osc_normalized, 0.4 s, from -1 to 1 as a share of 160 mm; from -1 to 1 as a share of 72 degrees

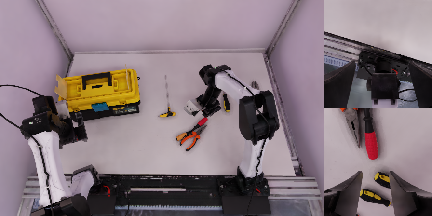R 324 -178 77, -19 22 -96, 79 61 -1, 46. L 131 360 196, 32 10 -94, 31 -95 0, 88. Camera -172 -7 975, 50 3 -87, 1 -100 -3

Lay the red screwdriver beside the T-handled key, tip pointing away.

[-0.003, -0.001, -0.051, 0.000, -0.001, 0.000, -0.04, 0.000, 0.000, 0.000, 0.000, 0.000, 0.000, -0.99]
